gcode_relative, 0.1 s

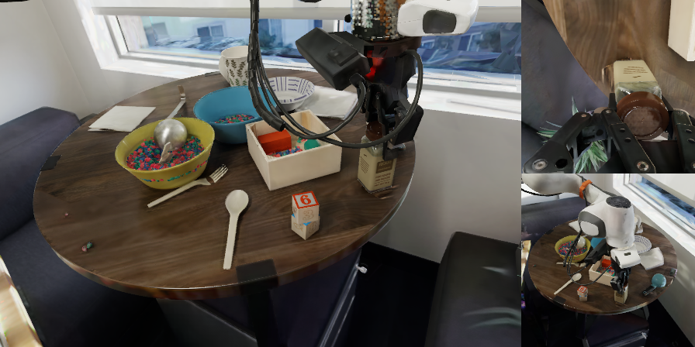R 642 -390 76, 7 -5 -100, 55 84 0, 44. Camera 237 -578 362, 51 60 -61, 71 -70 -10

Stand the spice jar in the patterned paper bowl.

G91 G1 X0.1 Y-0.2 Z17.1 A0.0 B0.0 C0.0 S3.6
